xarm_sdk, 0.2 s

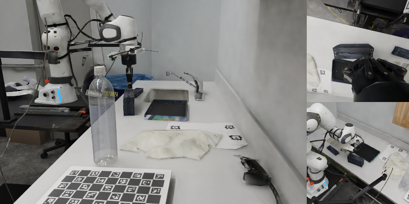R 384 -48 113, 0 0 -100, -18 98 0, 4. Camera 635 -1264 387, -10 95 -28, 99 11 -1
arm.set_servo_cartesian([383.6, -48.0, 112.8, -179.8, 0.1, -169.7])
arm.set_gripper_position(41)

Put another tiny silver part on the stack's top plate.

arm.set_servo_cartesian([384.4, -49.0, 106.9, -179.8, -0.3, -169.7])
arm.set_gripper_position(4)
